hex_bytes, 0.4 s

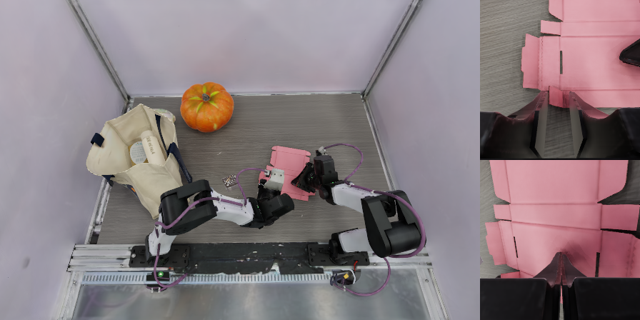R 199 943 445, -32 73 61, 83 53 -20, 0. L 95 928 406, 18 44 88, 98 3 -21, 26. Camera 962, -2 87 50, 100 2 0

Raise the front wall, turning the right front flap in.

800800800800800800FFF8098098027F87F8809CE8
